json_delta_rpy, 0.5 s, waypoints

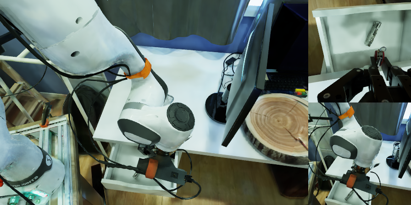R 387 -63 102, -13 19 -97, -85 48 21, 15. Camera 303 -320 764, 20 59 -78, 95 -33 0

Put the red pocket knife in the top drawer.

{"arm": {"position": {"x": 9.3, "y": -0.8, "z": -130.7}, "rotation": {"roll": 3.4, "pitch": 1.8, "yaw": -5.4}, "grip": 0.00}}
